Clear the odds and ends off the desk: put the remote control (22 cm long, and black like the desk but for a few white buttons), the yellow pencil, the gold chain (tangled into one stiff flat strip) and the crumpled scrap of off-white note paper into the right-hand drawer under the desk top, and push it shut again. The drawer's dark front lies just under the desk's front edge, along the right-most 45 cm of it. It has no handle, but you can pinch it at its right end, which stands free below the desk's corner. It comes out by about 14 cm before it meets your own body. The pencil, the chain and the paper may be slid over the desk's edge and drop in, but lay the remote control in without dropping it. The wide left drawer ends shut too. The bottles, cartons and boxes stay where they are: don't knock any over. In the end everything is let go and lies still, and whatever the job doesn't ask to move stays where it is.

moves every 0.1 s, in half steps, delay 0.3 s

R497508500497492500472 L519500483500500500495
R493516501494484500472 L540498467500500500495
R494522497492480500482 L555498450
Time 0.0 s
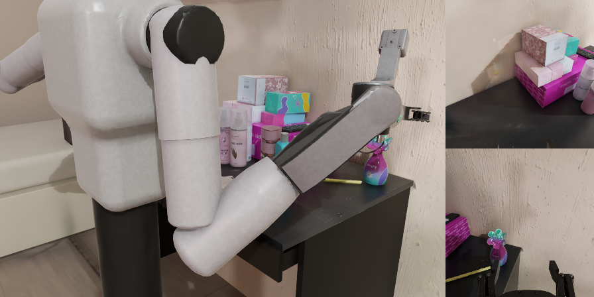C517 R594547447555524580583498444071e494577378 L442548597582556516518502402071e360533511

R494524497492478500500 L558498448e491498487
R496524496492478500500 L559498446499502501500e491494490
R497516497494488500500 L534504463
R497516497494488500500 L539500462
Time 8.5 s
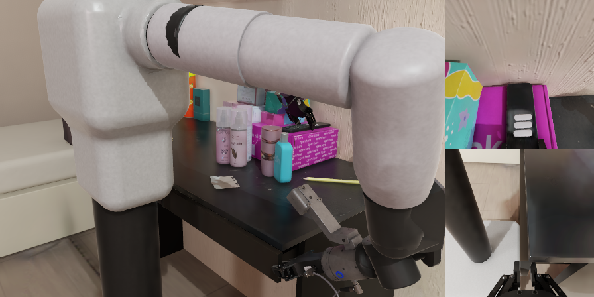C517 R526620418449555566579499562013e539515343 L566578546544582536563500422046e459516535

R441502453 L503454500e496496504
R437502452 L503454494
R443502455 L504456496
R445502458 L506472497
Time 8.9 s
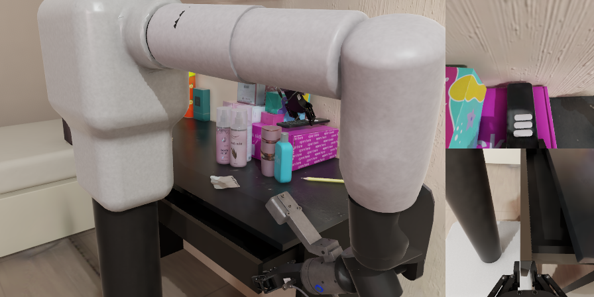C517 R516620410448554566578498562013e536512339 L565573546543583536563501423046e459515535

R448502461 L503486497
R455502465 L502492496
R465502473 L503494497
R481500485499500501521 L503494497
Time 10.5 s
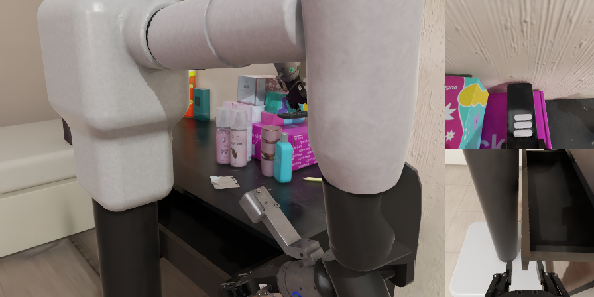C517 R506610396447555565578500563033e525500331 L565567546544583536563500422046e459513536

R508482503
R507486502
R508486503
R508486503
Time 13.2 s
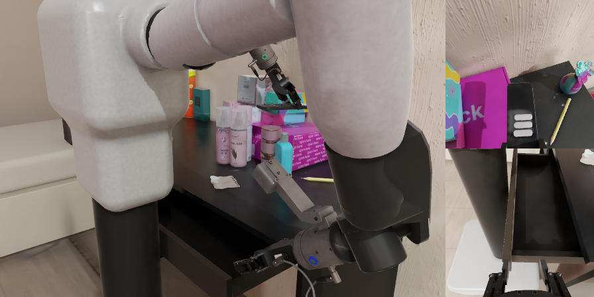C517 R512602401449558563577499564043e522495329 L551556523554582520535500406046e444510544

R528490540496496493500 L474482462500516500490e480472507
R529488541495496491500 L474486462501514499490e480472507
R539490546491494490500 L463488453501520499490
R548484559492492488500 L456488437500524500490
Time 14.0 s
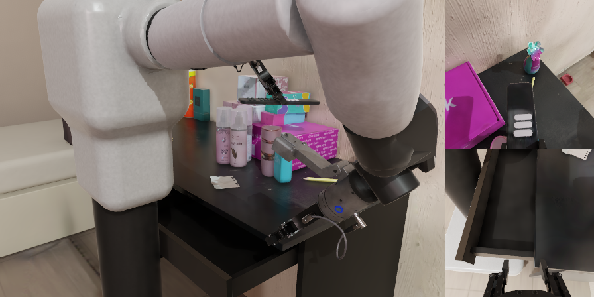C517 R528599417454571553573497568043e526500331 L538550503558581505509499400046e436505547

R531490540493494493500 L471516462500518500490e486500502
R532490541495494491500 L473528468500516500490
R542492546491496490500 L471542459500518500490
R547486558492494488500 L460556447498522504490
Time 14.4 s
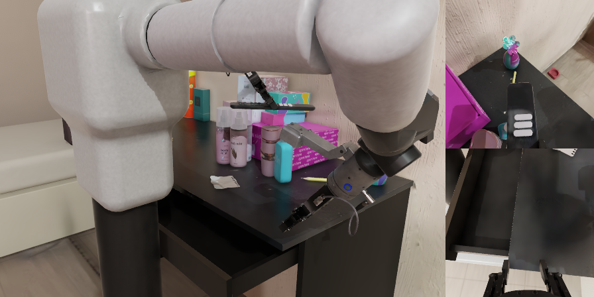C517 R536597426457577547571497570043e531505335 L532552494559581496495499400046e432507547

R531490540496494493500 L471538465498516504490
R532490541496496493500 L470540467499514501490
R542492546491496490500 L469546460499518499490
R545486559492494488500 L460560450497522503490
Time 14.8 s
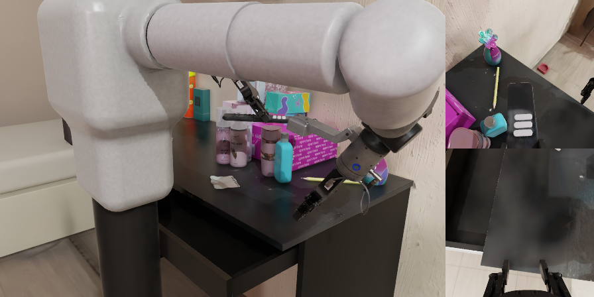C517 R544595434461582541569497572043e538510340 L527559486558581489482499402046e430510548

R528490542495496494500 L470542467498514504490e490534498
R527492545493496493500e526532544 L470542467498514504490e490536495
R534494553491494490500e534534558 L472544458499520499490
R532492568492494491500 L462556449497522503490
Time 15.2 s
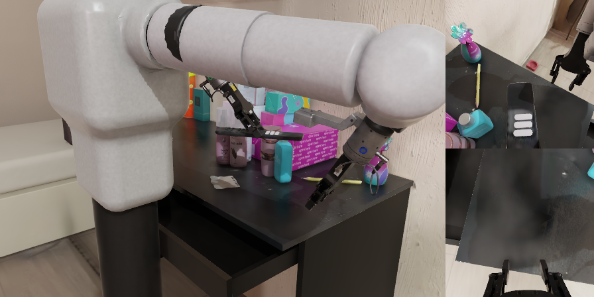C517 R551593443465587535567497574043e544515349 L522568479557580482470499405046e428516547

R522496545493496493500 L469542466498514504490
R517496549493496493500 L469540466499514501490
R524502556489494491500 L468546456500520500490
R525498572491492490500 L459556448498522504490
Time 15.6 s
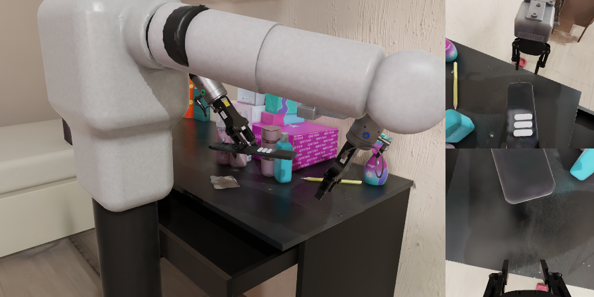C517 R558592453471591529565497576043e550520360 L518576472555580475459499409046e426522547

R515498549493496493500e523482558 L472538463497514503490
R510500547495496494500e518474556 L471538465497514503490
R521502553491496490500 L468544456499520501490
R519500569491494487500 L462554449497522503490e502530490
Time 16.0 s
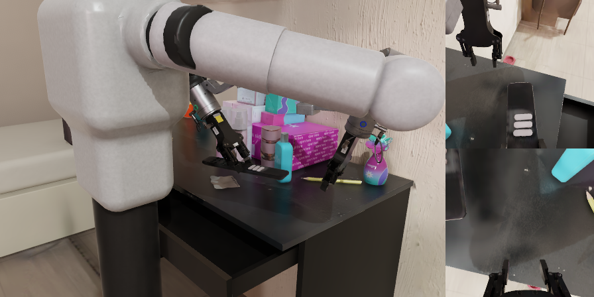C517 R562592463475594522562498579043e555521374 L513584465552580468447500415046e426525546

R508500547493496493500 L473538468499514501490e499526493
R505502538495498494500e507474553 L470536467498514504490
R511506539492498494500e507468558 L468538456499518501490
R515502546492496491500 L462546449499520501490
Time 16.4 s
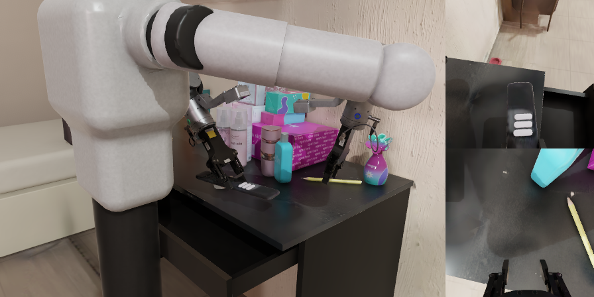C517 R566592474481597516560498580043e557518387 L507592457547579461436500423046e427528545

R508500533496496496500 L471534465500514503490
R504504529497496497500 L471530465500514503490
R508506530496498496500e496474549 L467532454500518500490
R505506533496498496500e494468554 L462534449500518503490e512532484
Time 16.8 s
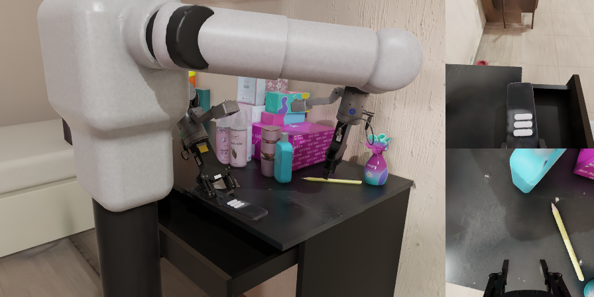C517 R569593482485598513558499581043e558514397 L501598448542579455427500432046e429532543

R514502530493498493500 L472552466500510503490e502538482
R510504532495498494500 L483568481
R503504524 L485558492
R503506519 L486556494
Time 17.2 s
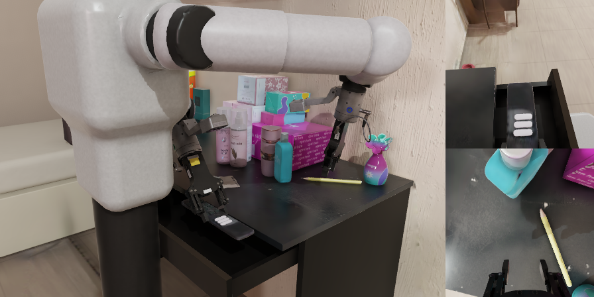C517 R571594488487599510558499581043e557511405 L496605439538578451420502440046e432536541

R503508519496498498500e490482536 L490568495
R501506513e493476531 L490554498
R508502512 L490536498
R506502513 L494530497e492518491
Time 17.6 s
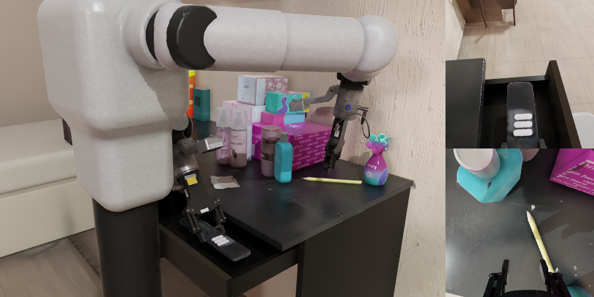C517 R571595493488599509557500582043e555510412 L495617438538578451420501440046e432541538

R501506516 L494532500e489518491
R499508511 L497526500
R498506510e492486524 L499516501499500501514
R498506510e490482525 L497510500499500501514
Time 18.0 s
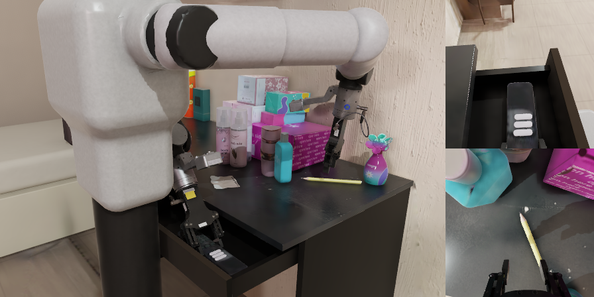C517 R573594495489599508557499582043e554508417 L493623438537579451420501440046e432543537

R508502509496498496500 L497508503501500501512
R505504509 L497508503
R501504510 L497506503
R500506508 L497506503
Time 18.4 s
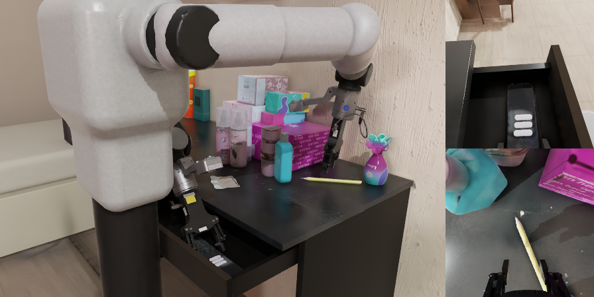C517 R573595498489599507557500582043e552507421 L494624438537579450420500441059e431545536

R498506504 L497482503
R497504500 L500456503
R499504499e495484507 L504432499
R497504500e497480508 L506434500
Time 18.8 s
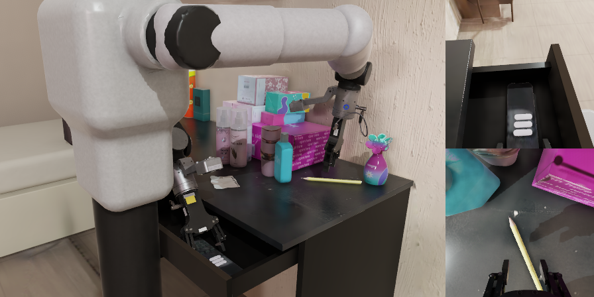C517 R574596500490599507557500582043e551507424 L493624438536580452420500440059e431544536

R506500497 L506444500e485492508
L506454500e486496505
L502468496
L499474496
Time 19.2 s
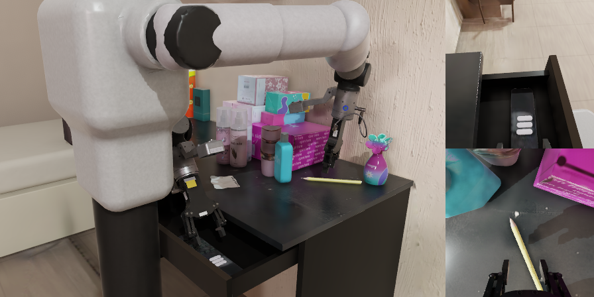C517 R574596499490599506556500583043e550505425 L494613439536580452420501440059e430541538

L499474499
Re497482506 L501474499
Re495482507 L500478497
R506498497 L500482497
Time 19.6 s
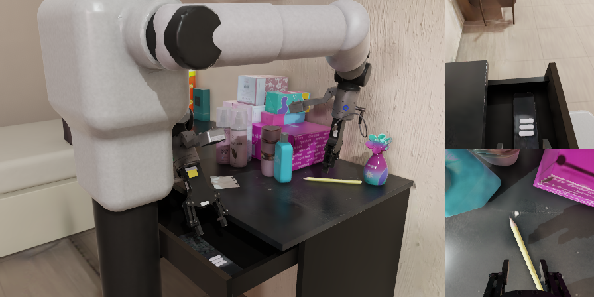C517 R574596499490599506557501582043e550505425 L495608439536579451420500440059e429540539

L499482499
L499482499
L499482499
L500486497
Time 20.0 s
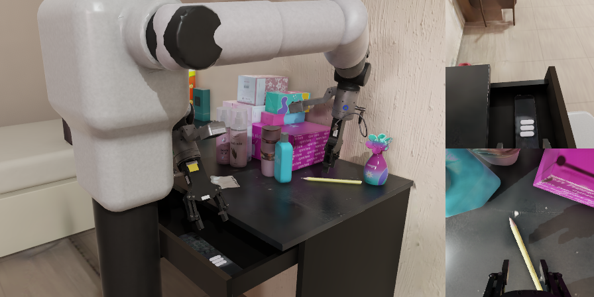C517 R574596499490599507556500583043e550503426 L495605440537579451420500440059e429540539

L499492496
Re497488503 L496494496
Re497490503 L496494496
L496494496
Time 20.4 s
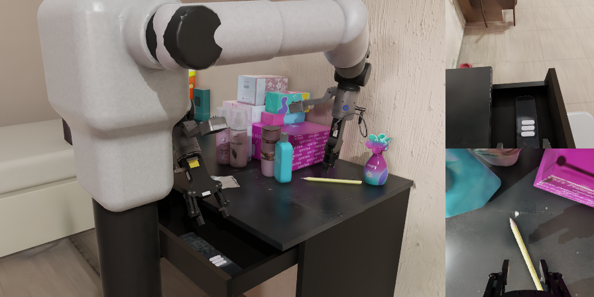C517 R574596499489599506556501583043e550503426 L496603440537579452420500440059e429539540

L496496496
L497498497
hold
hold
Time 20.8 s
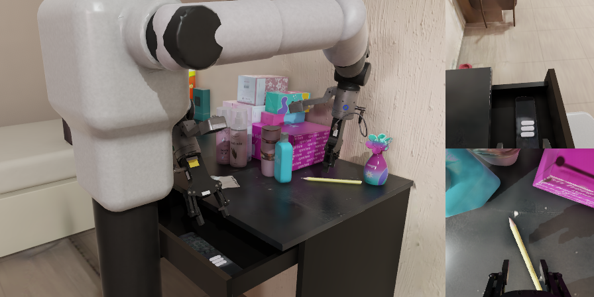C517 R574596499490599507556500583043e549502427 L495603440537579451420500440059e429539540

hold
hold
hold
R497516503 L496494525
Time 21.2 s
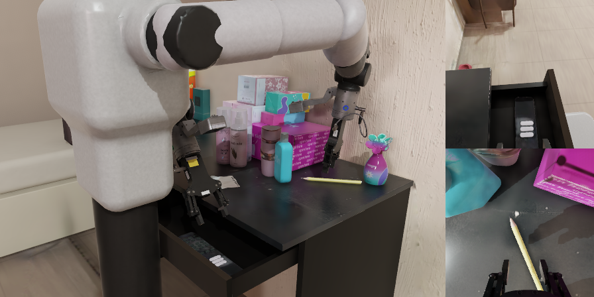C517 R574596499489599506557501582043e549503427 L495603439537579451420500440059e428538540

R496532504 L490488549
R493536501 L491486570
R496530501 L491484573
R499526501 L491484576
R497520500 L495490551
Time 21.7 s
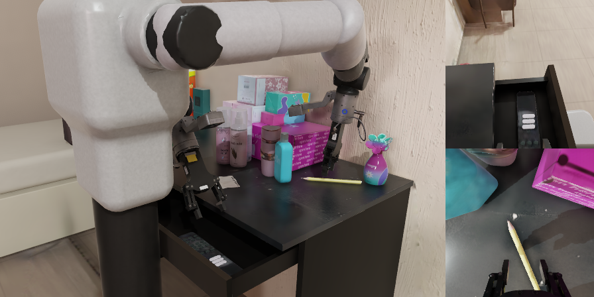C517 R573600500489599507557500582043e549504428 L493601447536579450419499441059e423533543

R499512499 L495490551504498502500e455478503
R500508497 L490486560e442472501
R500508497 L492484575
R499506499 L496488552
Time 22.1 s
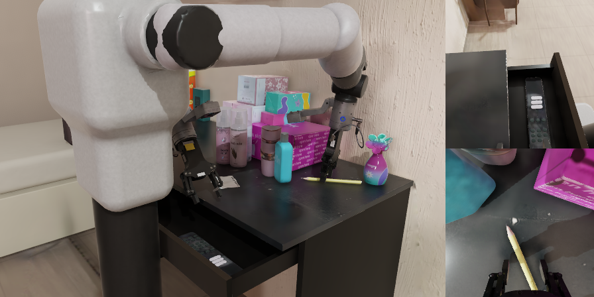C517 R573604501489599507557500582043e548507429 L491598458535580451419499441059e411524546

R499506499 L496490555503494500500
R500508500 L488490565501494501500
R501508499 L486488577503492500500
R500506497 L493494558503494500500
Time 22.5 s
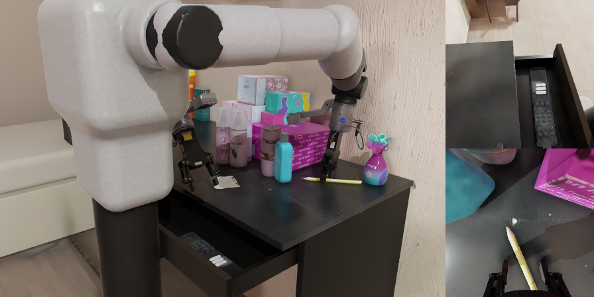C517 R573604500489599507557500582043e548508429 L489595469536580451420499440059e401518546

R500504497 L493498561503490503500
R500506497 L488496570503486503500
R500506497 L486494583504482502500
R500506497 L491496559503488500500
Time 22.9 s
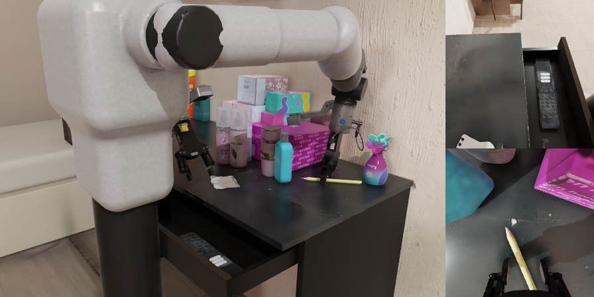C517 R573605501489599507557500582043e548508429 L486593480536580453422498437059e391513543

R500506497499500499460 L490498560503486503500
R497508497500500500460 L482498573501480504500
R497506497500500500470 L479498584503476503500
R500504497500500500489 L486498559503482503500
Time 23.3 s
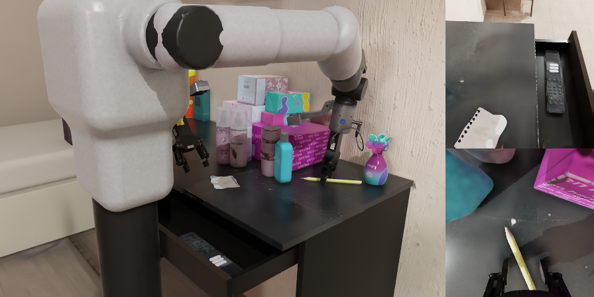C517 R573605501490599507557500582031e548508429 L483592491539581457428498431059e382510539

R501502499500500500492 L484498557503480503500
R501504499500500500492 L478500568503474503500
R499504499500500500493 L475502574501472504500
L474502575501470504500
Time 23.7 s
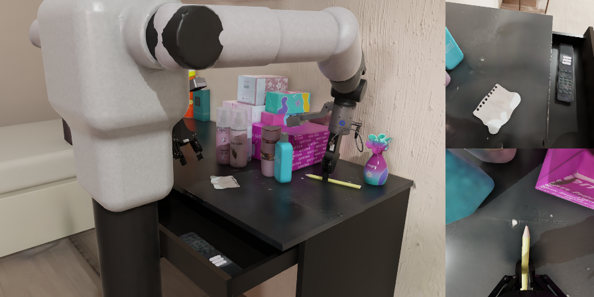C517 R573606500490599507556500583008e548508429 L479591503543582463438497421059e374507534

R499504499 L471502578503466506500
R499504499 L477502561503474503500
R497506500 L477502561503474503500e484476482
R497506500 L472502571501468504500e484474482
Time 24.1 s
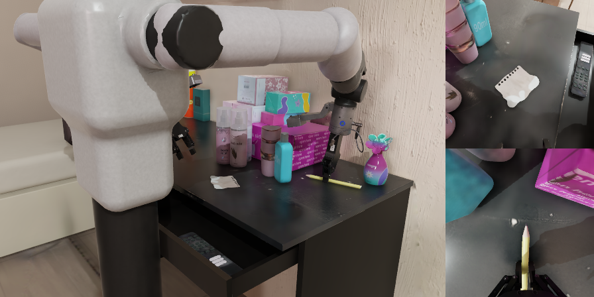C517 R573606500490599507557500583008e548509429 L473591516547584473456495410059e367504528

R499506499 L472508558501476507500
R499492499 L472506558503474506500
R499476496 L470504568503468506500
R499474496 L473504560501474504500
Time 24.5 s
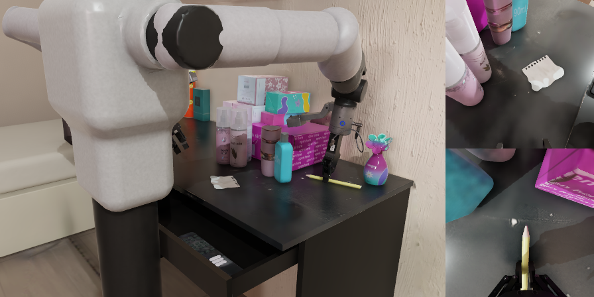C517 R573606500490599507557500582008e548508429 L469591527549585481473495404059e363501524

R502464487 L474502558501474504500
R498456477 L468502569501468504500
R502462482 L474504558501476504500
R502468485 L473504560501474504500
